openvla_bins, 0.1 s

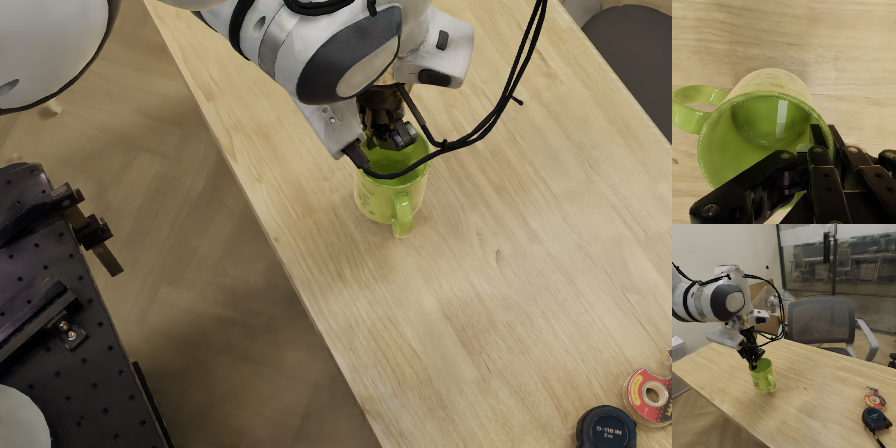R 43 -101 1002, 0 42 91, -52 -78 35, 7. Camera 980, 0 -41 -91

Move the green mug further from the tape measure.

127 128 131 128 128 128 1
